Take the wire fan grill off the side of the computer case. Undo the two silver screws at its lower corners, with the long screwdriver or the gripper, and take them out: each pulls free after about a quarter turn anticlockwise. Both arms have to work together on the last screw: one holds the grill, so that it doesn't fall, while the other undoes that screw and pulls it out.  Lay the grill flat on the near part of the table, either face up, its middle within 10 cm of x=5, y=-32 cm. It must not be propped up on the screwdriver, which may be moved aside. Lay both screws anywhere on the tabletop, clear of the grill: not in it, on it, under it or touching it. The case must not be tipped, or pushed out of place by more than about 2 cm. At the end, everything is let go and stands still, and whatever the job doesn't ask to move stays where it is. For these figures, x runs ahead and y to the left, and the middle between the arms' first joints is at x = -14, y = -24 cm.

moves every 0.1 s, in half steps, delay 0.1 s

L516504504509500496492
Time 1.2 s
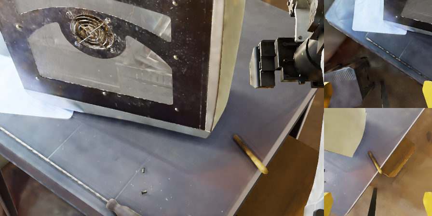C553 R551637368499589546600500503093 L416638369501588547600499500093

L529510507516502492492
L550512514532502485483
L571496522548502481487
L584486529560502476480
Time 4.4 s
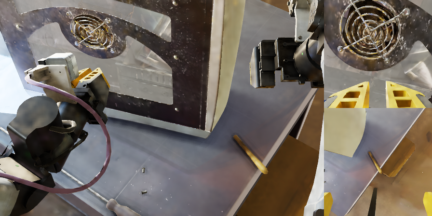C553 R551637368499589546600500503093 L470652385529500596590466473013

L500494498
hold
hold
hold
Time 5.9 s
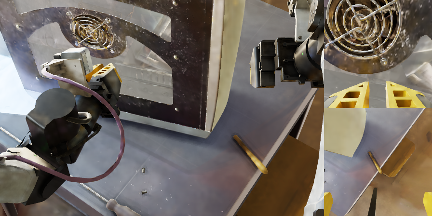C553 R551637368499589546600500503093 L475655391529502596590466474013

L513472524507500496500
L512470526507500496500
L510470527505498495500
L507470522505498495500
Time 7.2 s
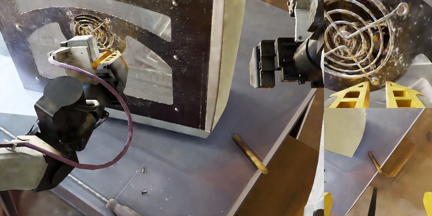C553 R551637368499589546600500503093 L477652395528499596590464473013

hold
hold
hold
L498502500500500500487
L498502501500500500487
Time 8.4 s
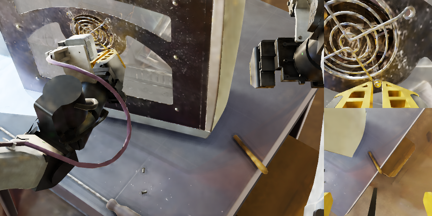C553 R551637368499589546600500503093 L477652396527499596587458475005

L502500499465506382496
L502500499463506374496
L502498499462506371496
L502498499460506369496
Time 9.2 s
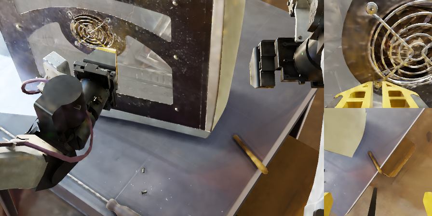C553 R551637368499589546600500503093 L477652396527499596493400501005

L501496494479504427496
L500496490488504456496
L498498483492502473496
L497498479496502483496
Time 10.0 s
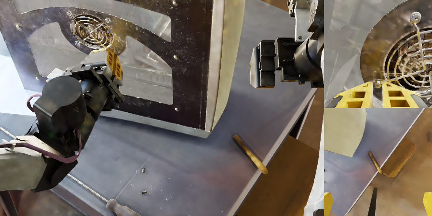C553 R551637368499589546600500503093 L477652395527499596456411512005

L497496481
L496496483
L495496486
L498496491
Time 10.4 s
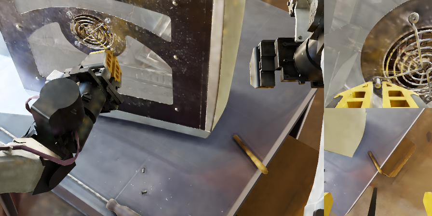C553 R551637368499589546600500503093 L476651394528499596455412512005

L501502496
L501506496
L500506498
hold
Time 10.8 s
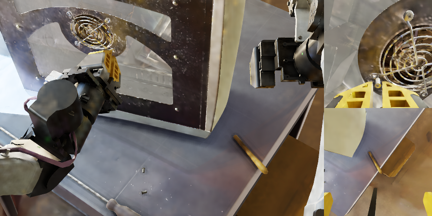C553 R551637368499589546600500503093 L476651393528498596455412512005

hold
hold
L491506485495502505496
L482512471491504510496
L469526466483510520496
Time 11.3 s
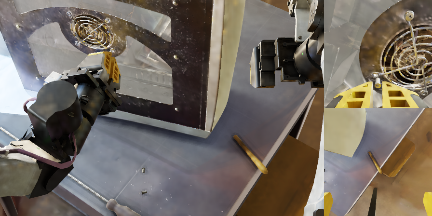C553 R551637368499589546600500503093 L475651392528499596455412512005

L462544470475514533496
L457568483469518542496
L457588489463522551496
L463600491458526552496
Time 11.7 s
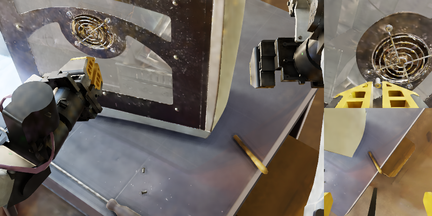C553 R551637368499589546600500503093 L468651388531507595463409519005

L467600490458528552496
L471588493461530548496
L470572497464532547496
L471558501469532544496
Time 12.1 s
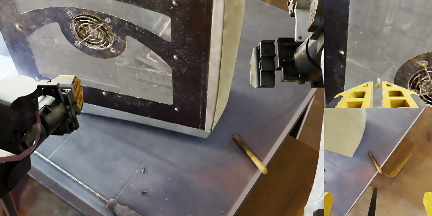C553 R551637368499589546600500503093 L459665387534533588485410540005

L472560503469532544496
L472574503464532545496
L470580503462532544496
L468576503462532544496
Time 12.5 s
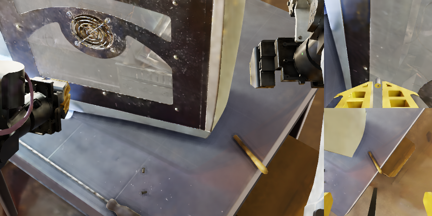C553 R551637368499589546600500503093 L453673388534551579506415553005

L467574502465532543496
L467574502465530543496
L465576502465530543496
L465578502463528542496
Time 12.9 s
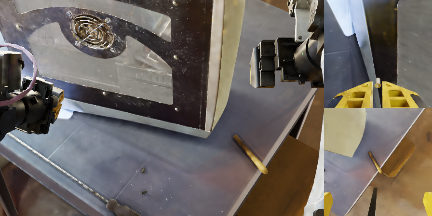C553 R551637368499589546600500503093 L448682390531569565528428563005

L463578501463526542496
L461580501463526542496
L459580498465524543496
L464562495471518534496
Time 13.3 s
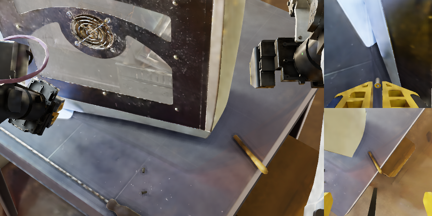C553 R551637368499589546600500503093 L445692391525583550548444568005

L467556492476514529496
L471552493479510526496
L474552496480510524496
L478550497480508522496
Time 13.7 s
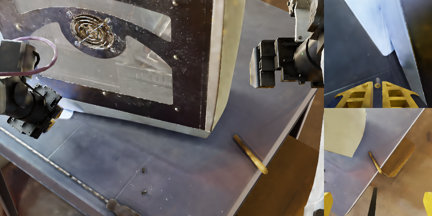C553 R551637368499589546600500503093 L442699391518589542558456569005

L481542495481508518496
L484536496484506515496
L489534495487506511496
L489536493487504509496
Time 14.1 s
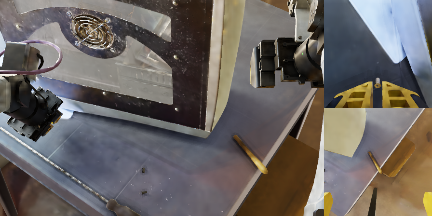C553 R551637368499589546600500503093 L440703391513591538561462569005

L491536494490504508496
L493538494490504508496
L493534494490504506496
L494534492490504506496
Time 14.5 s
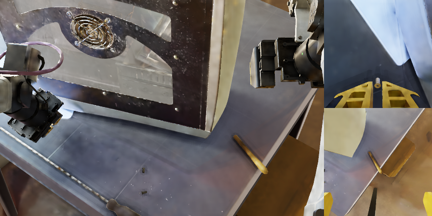C553 R551637368499589546600500503093 L440705392513592538561463570005

L492530492490504506496
L492530490490504506496
L492532490488504505496
L492532490488504505496
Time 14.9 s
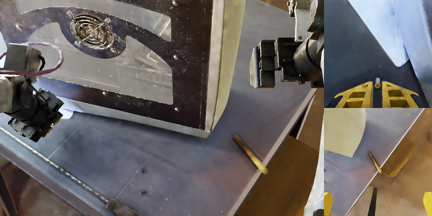C553 R551637368499589546600500503093 L440705392513592538562463569005

L492526490490502506496
L493512494495502505496
L495502497
L497502497
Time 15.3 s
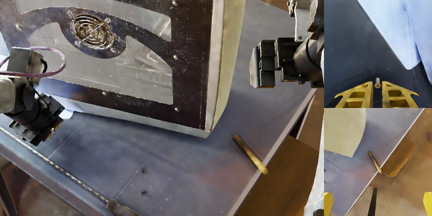C553 R551637368499589546600500503093 L440709391511593535564466569005

L497502495
L499500496
L499500496
hold
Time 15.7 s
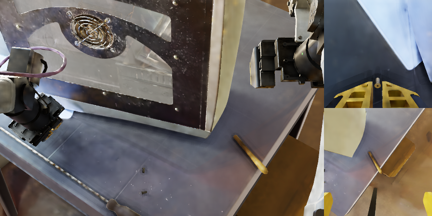C553 R551637368499589546600500503093 L439709391511593534564467569005

hold
hold
hold
hold
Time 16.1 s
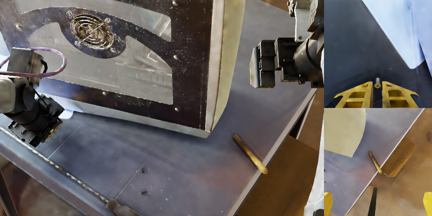C553 R551637368499589546600500503093 L439709390511594533564468570005

hold
R487496495505494495500 L501498502500500500514
R476492490513488491500 L501498502500500500508
R461488484522478485500 L501498504500498500505
R453476480532472479500 L499498504
R452468484539468475500 L499496504
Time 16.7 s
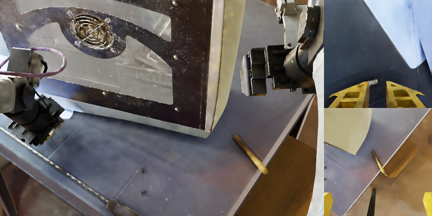C553 R546638366497588548599497510093 L439709390511594533564468570013

R456468493542466473500 L500494502
R462474503542466473500 L500476500504502501500
R465476508542466473500 L499458498508504502500
R466474514544466474500 L499444496520512509500
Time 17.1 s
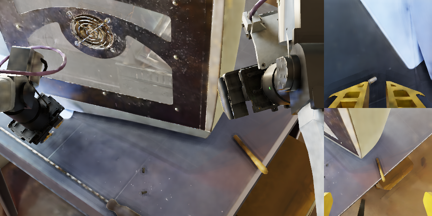C553 R538636362495579561595485527093 L439708390510594533564469570013

R463472516546466474500 L500428498535518515500
R462470520547466475500 L502420499547524520500
R460468521547466475500 L505428497548528522500
R458466527547468475500 L505434505550528525500
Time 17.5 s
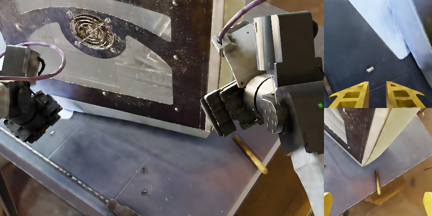C553 R530636362490569571586469542093 L439701389507590543571465561013

R458464529549468477500 L504434509551528525500
R455464530549468477500 L505430512556528524500
R454464530551468478500 L507424512558530525500
R449460531553466478500 L509420515558530525500
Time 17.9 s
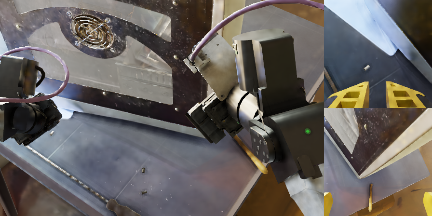C553 R523637364483559579572453551093 L439694387505582558582464544013

R447458532553466478500 L511418515558530523500
R442456533553468478500 L511418515560530523500
R438454534555468478500 L514418512560530523500
R436454534554468480500 L516414512560530523500
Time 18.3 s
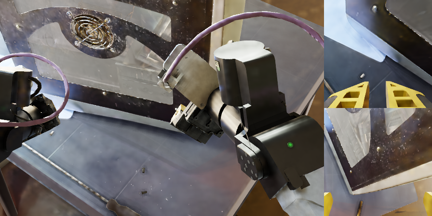C553 R514637367473548584555437554093 L440687387506569573591466524013

R436456534554468480500 L517410513562530524500
R432456535554468480500 L520408511562530524500
R427460536552466480500 L523408508563530522500
R423464535552466480500 L527406507563532522500
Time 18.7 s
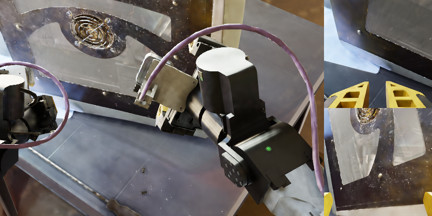C553 R505637371464536586538421549093 L441680388508553584597475506013

R420462534554464480500 L529402507563534522500
R416466531554462482500 L534400504565536520500
R414464530554462482500 L534400502565536520500
R417468529555462485500 L537400499565538520500
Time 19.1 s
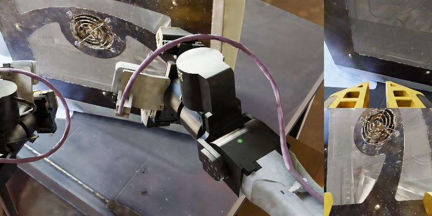C553 R494639377454527585519410539093 L443673389515537592599486489013

R415470528555460485500 L535398498565536520500
R421474526555462487500 L535402498565536520500
R429472522552464488500 L536414497559532519500
R440470516548468491500 L534428496551530517500
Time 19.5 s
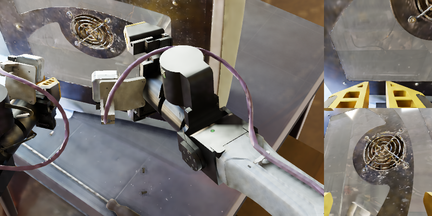C553 R483642383443519580503403525093 L447664391526518595597500474013

R459464506538476497500 L527446492538522512500
R468466504533480500500 L525452492533518508500
R472472503529482501500 L526456494530516505500
R474482506527484500500 L528460497528516505500
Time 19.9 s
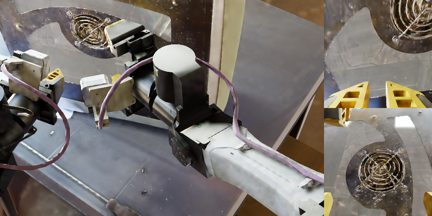C553 R477642385435512575496401513093 L449659392532509594594509467013

R478488507523486499500 L526460496526514504500
R482486506523488499500 L526454496528514505500
R486486507521488499500 L528448495528514503500
R488486507520488501500 L530448497528516503500
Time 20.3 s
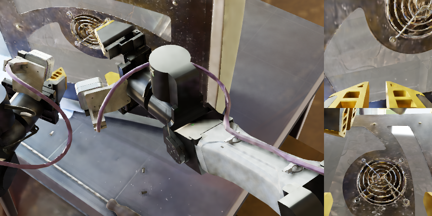C553 R473644386431509572493400506093 L450660393534507594593513466013

R490488508518490500500 L530446497528514503500
R491484504516492502500 L524444496527514500500
R494480501514494503500 L522444493525512500500
R498478500512496503500 L518446492525510498500
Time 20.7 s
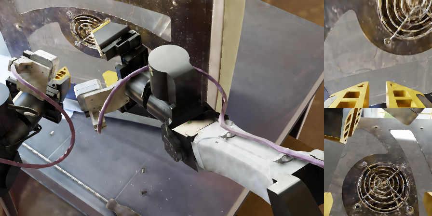C553 R472645388429508570491400502093 L452660394536506593592515464013

R498480500511496505500 L516448492523510498500
R498480500511496505500 L516450492521510497500
R500480500509496504500 L517452490521510499500
R500486500508498502500 L515456491519508498500
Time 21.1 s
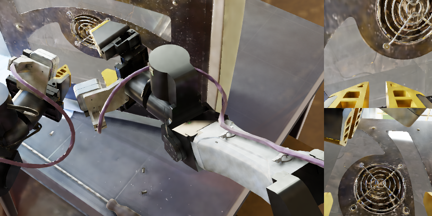C553 R472643387428506570492400500093 L453658394537503593591516463013

R501494502 L510462492517506498500
R500498500 L505472495513504499500
L501480496508502500500
L499490498
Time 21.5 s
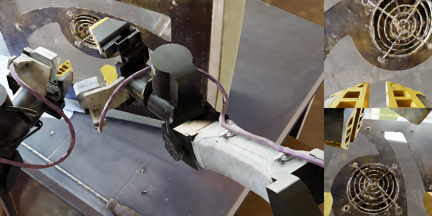C553 R472642388428503569493400497093 L455654393540497591590518461013

R500504500 L498494500
R500504500 L496496499
R500504500 L496496499
R500504500
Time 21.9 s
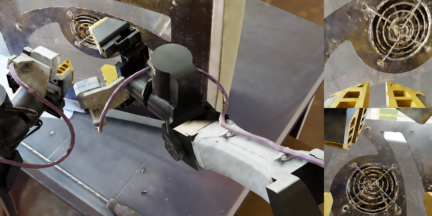C553 R472641388428503569493400496093 L455653393541495591590519461013

R500504500 L498502501
R500504500 L498506501
R500504500 L498506501
R502504500 L498506501
L500506502
L500506502
L500506502
L500506502
L500506502
L500506502
R488506516498498501500 L507504512
R479508526497494503500 L516502520498502501500
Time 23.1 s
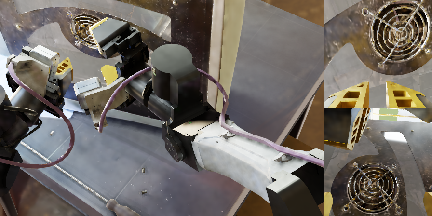C553 R472642388428503569492400497093 L455652393541495591590519461013

R473506533499492506500 L519504525
R471478532503492511500 L521514524495504503500
R473450524510492517500 L518520519493504502500
R474440520512492517500 L517518516493502502500
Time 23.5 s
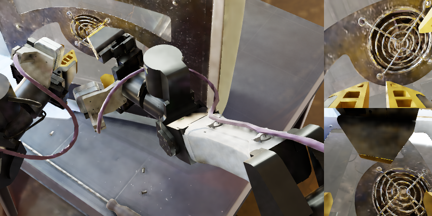C553 R469651392427511568488401503093 L457650396542494590589520460013

R482444514510494517500 L514516512
R488450514509496515500 L511518515
R494452517509498513500 L508520518
R495452521509498513500 L507522522494500501500
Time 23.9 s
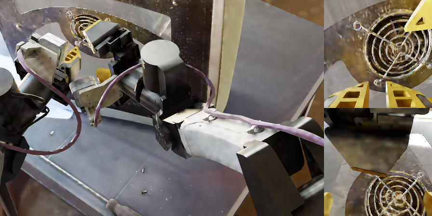C553 R467650394426508567490400502093 L459649398543494590589520458013

R496452524509500513500 L509520523
R496454517507498512500 L506520516
R493456511507498512500 L506516510
R494456509507498512500 L505516505
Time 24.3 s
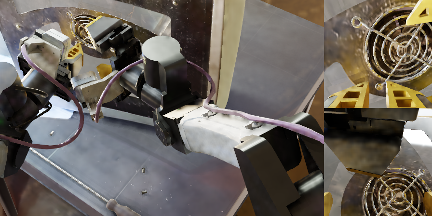C553 R468649396426508567491400501093 L459650400543495590589520458013

R494456509507498512500 L505514505
R494456509507498512500 L505514505
R494456509507498512500 L505514505
R496462507508500510500 L503512503
R499474506504500507500 L501506502
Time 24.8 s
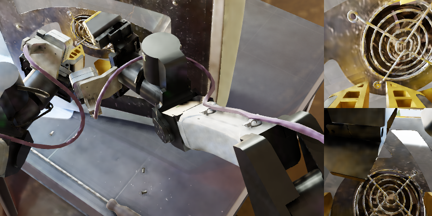C553 R467646396425504567494400500093 L460652401544497590588520458013

R500488502
hold
R498504500
R498506500
